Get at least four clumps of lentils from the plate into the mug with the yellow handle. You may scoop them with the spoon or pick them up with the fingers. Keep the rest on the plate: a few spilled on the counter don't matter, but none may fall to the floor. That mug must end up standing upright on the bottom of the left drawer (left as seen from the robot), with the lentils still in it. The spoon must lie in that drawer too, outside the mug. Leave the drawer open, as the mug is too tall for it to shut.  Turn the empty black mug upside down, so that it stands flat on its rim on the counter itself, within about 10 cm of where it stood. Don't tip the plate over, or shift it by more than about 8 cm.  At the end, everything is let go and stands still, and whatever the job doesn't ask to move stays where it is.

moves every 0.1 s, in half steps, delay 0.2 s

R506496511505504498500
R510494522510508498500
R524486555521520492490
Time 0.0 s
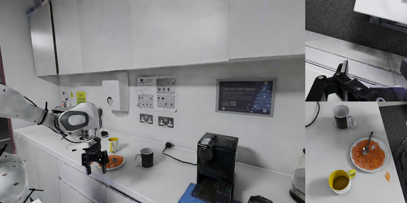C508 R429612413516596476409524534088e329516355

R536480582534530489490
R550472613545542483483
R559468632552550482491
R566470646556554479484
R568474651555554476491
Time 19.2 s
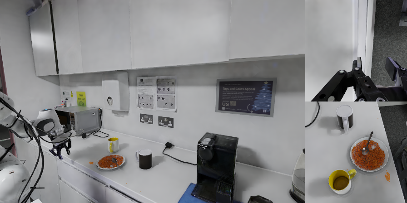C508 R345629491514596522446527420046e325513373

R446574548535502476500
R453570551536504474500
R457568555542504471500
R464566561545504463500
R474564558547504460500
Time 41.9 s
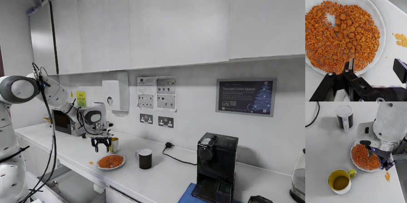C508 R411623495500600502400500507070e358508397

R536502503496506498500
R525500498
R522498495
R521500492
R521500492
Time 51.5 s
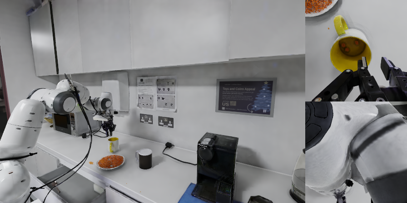C508 R408610541501600500409501541031e378522426

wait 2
R499506497
R497514497
R498534495
R496552494
R495566496
R496574500
R497564503
R499550506
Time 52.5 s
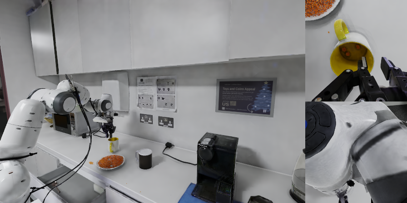C508 R408615539500600498409501541031e378523426

R501532507504500500490
R501520507504500500490
R500516509505500498479
R500514509504498500487
R499512508504498500482
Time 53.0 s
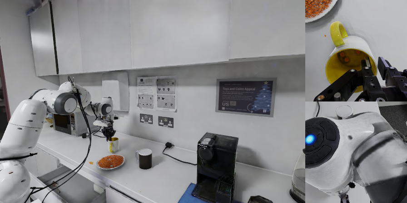C508 R408621539499600498409500541019e379523427

R499508506504498500491
R496496500503498499493
R490482493503498499493
R473462472500496500493
R456444452
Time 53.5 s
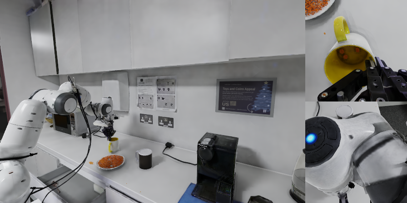C508 R408620540500600500409500541007e379523426

R429434420501492498494
R409430391501488498494
R395436367501486498494
R390444354502486496494
R393454349502486495494
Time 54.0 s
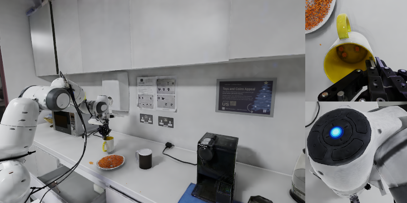C508 R398615532498600499408498540006e372517419

R395462348503486493494
R396470350505486494494
R397474353505486494494
R400484356505486494494
R401492359505486494494
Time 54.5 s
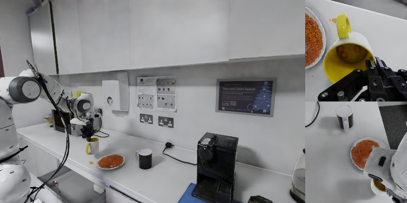C508 R377609508497600497406498535006e354508397

R407514366507486494494
R413532373507486494494
R427562390508488493494
R441584408508488493494
R460608434505490494494
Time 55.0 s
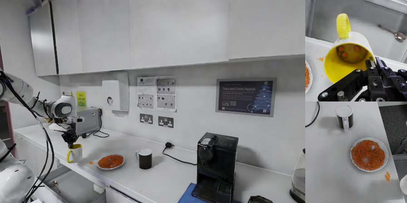C508 R357612485497600497405498530006e340508375

R473624453505492494494
R487632475504494495494
R492636490503494497494
R493636501
R491636509
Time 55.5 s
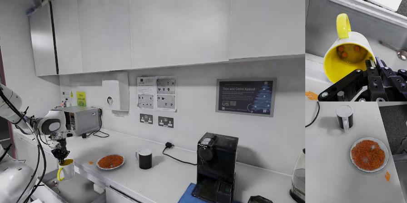C508 R350633473500600500404500526006e338510370

R492626514
R493618516
R492600518
R489586519
R487566518
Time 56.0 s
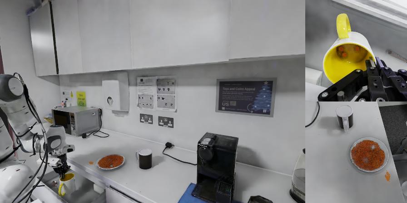C508 R351657471501600500403501526006e345508391

R486550520
R486534522
R488522526
R493516525
R496512524
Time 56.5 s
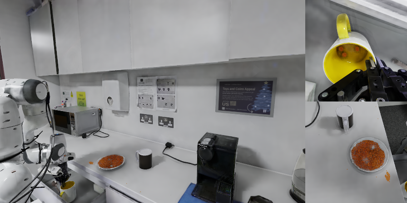C508 R350669470500600499403501525006e356510407

R496508523
R494510517
R492510512501496503514
R491512511
R491512509501498503515
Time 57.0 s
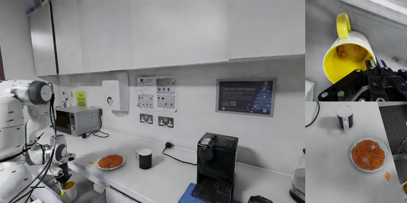C508 R350670472501600500403501526006e359511410

R491510511501496503506
R490506513501496503516
R490502513502496501515
R492500512500498500519
R495500506500498500510
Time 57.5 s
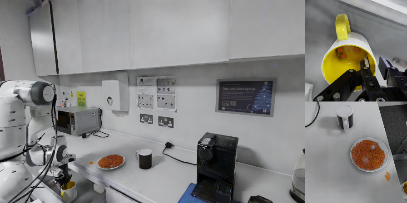C508 R350671472500600500403500525028e360512412

hold
hold
hold
hold
hold
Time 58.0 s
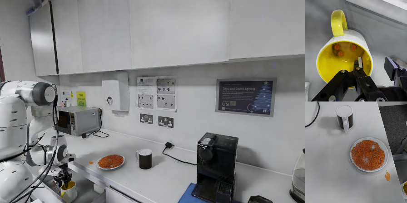C508 R349671474500600500403499524043e360512412

R503494499
R503490499
R503476499
R503462497
R506436496
R509416495
R512394492501496494500
R512378492502496495500
R509372491502494495500
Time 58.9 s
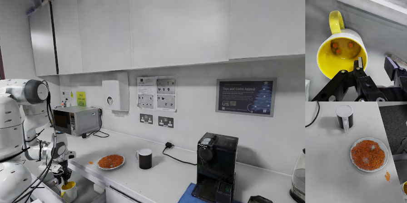C508 R348665474497600499404497526043e354510405

R507374490504494495500
R507398490503496497500
R505422489
R503452488
R500476489
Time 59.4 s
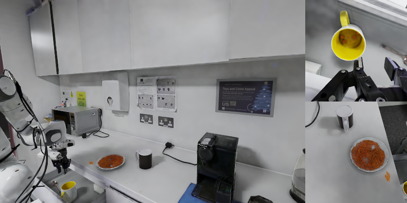C508 R349646475501600500403501526043e341508384

R498490490
R498496490
R498498490
R497498492
R499496493
